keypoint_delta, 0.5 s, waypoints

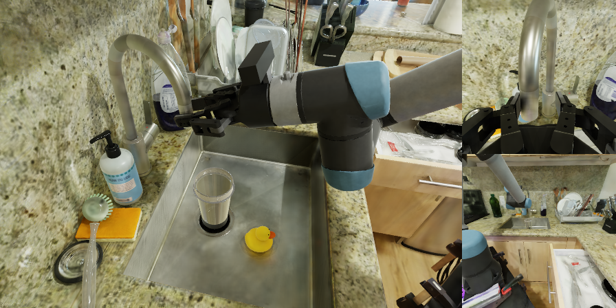R -65 277 407, -89 34 30, 31 0 95, 45. Camera 673, 1 68 73, 100 -2 0

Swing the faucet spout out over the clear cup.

R519497534498499482492499493
